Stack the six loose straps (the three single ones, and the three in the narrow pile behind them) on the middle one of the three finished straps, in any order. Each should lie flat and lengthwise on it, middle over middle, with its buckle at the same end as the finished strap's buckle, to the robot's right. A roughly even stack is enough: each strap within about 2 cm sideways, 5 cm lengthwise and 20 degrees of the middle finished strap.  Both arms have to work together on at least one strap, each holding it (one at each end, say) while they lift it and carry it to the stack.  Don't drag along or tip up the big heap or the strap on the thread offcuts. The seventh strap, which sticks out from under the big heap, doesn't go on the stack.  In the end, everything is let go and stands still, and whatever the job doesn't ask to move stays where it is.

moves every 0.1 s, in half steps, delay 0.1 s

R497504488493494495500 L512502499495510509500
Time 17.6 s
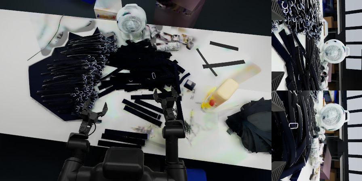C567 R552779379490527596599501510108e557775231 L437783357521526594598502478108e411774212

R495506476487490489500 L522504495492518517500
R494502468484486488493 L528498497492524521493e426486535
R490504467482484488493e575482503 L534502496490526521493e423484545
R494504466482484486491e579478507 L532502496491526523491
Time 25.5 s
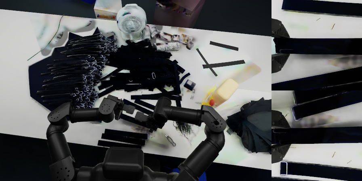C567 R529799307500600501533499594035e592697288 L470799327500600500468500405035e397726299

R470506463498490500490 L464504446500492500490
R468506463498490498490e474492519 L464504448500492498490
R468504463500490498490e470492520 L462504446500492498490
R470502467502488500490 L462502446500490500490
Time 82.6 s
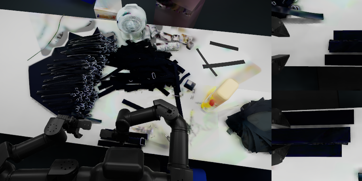C567 R480806289500600500513500599041e547706304 L411787299501600500486501401042e354702243

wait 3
R503474506
R507446511500502500500
R516448534502506500500
R526466551502508500500
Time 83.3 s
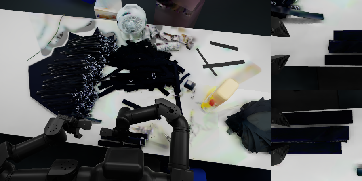C567 R482799292500600499515501599041e549703304 L411787299501600500486501401042e354702243

R533482557502510500500e536496498
R533490561502510500500
R533496557498510500505
R533496557498510500505
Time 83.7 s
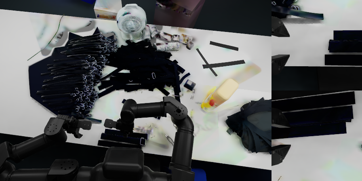C567 R489796304500600500521500598042e556701303 L411787299501600500486501401042e354702243

R533496559500510502506
R533496557500510502500e524482495
R533496557500510500500e518474496
R536494564502510498500
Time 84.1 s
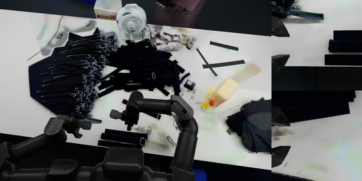C567 R495796316499600500528500596048e561701302 L411787299501600500486501401042e354702243

R537494560500510498500
R535494558500510500500
R533496557500510502500e512472497
R533496557500510500500e506466497
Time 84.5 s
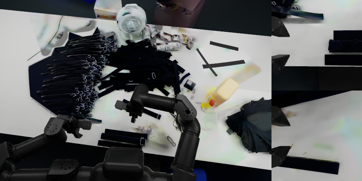C567 R502795327499600499535502594048e563698302 L411787299501600500486501401042e354702243

R527494541504506498500
R520496532502506500500
R522498534500506500500
R524498537500506498500e496474498
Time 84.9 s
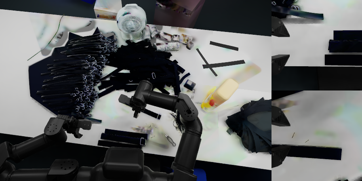C567 R507794336500600500539500592048e564694301 L411787299501600500486501401042e354702243

R514498518e492472499
R514496520502502498500
R512498519
R510498519500504500500
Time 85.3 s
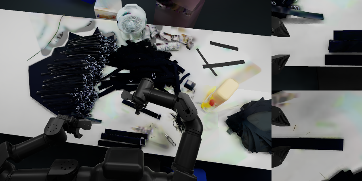C567 R510794340500600500541500591048e563692301 L411787299501600500486501401042e354702243

R508498515
R508500513
R508500513500502500500e494484499
R508498513e494482499
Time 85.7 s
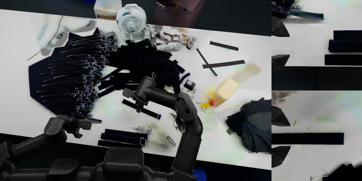C567 R511794343499600499543501590048e563691301 L411787299501600500486501401042e354702243

R510496515
R505498507
hold
hold
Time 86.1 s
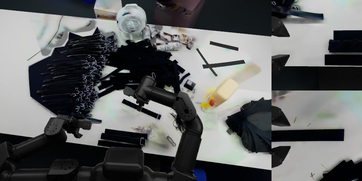C567 R513794345500600500543500590048e562690301 L411787299501600500486501401042e354702243

hold
R500526498
R500554498
R503574494
R501576494
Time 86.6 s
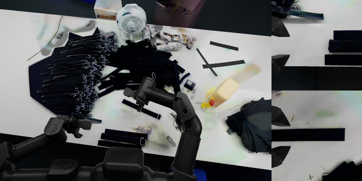C567 R512802345500600500543500590048e562694302 L411787299501600500486501401042e354702243

R501562494
R501546494
R502524498500498500460e502526500
R502510496500498500460e504516500
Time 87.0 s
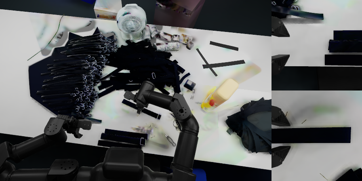C567 R513811345500600500542500591039e560699302 L411787299501600500486501401042e354702243

R495502495500500500462
R495502495498500500466
R495502495498500500466
R498502498500500500466
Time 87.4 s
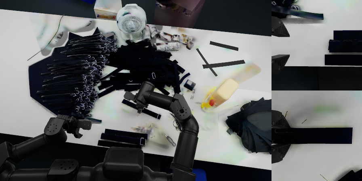C567 R513811345500600500542500591035e561700302 L411787299501600500486501401042e354702243

R498472498
R498444498
R493416495
R490406485
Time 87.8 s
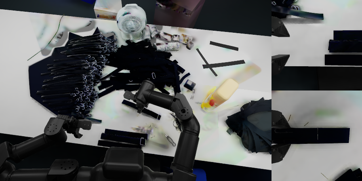C567 R512803343501600499543501590035e562697302 L411787299501600500486501401042e354702243

R491440493
R496478504
hold
hold
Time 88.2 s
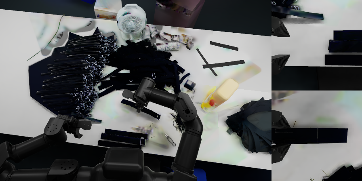C567 R511795342500600500542500591035e563692301 L411787299501600500486501401042e354702243

hold
hold
R490496479500496500490
R475496457500492500490
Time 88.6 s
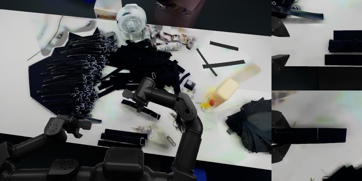C567 R511795340501600500542500591035e563692301 L411787299501600500486501401042e354702243

R463494442500488502490
R461494440500488500490
R461496440498488500490
R461496440498488500490
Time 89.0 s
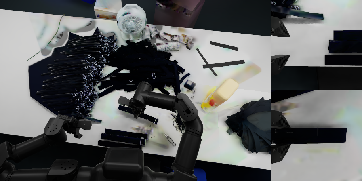C567 R504794328501600500534500594035e563691301 L411787299501600500486501401042e354702243

R461494440500488502490
R461494440500488502490
R461494440500488500490e478484503
R461494440500488500490e472486503
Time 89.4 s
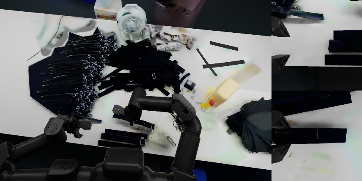C567 R496793316500600500527500596035e560691302 L411787299501600500486501401042e354702243

R465494442500488500490
R465496442500488500490
R463496440500488500490
R463496440500488500490
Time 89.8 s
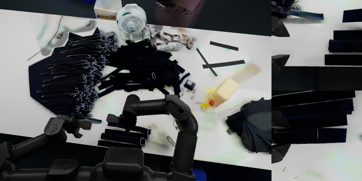C567 R488792304500600500519500598035e554689302 L411787299501600500486501401042e354702243

R465500440500490500490e468512504
R467506441500492500490e468520506
R475506461
R483520474
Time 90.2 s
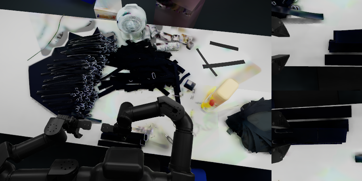C567 R483793293500600500514500599035e548691303 L411787299501600500486501401042e354702243

R483532478
R489536473e486546504
R494522483e494540503
R495518489
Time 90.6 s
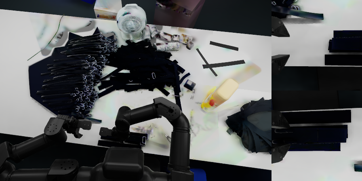C567 R481798290500600500513500599035e546696304 L411787299501600500486501401042e354702243

R496520498
R498520498
R498518496e500534500
R498518498e502536500
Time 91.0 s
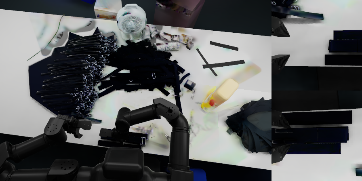C567 R481802290500600501513499599035e546701304 L411787299501600500486501401042e354702243

R496516496
R498514498
R498512498
R500508498500500500514e502520498
